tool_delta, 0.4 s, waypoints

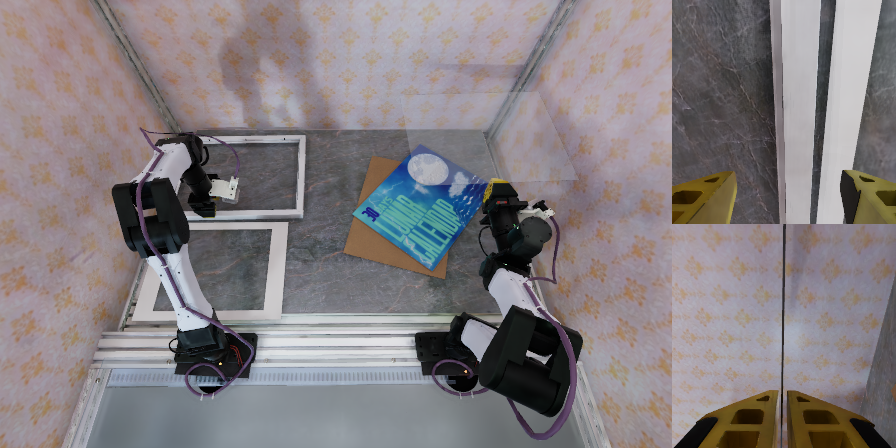R 386 603 453, -1 -7 100, -1 100 7, 2. L -372 792 511, 3 100 -1, 0 -1 -100, 53. Camera 852, 0 87 49, 100 0 0

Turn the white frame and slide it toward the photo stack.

R500500500500500500498 L499495522503499499499
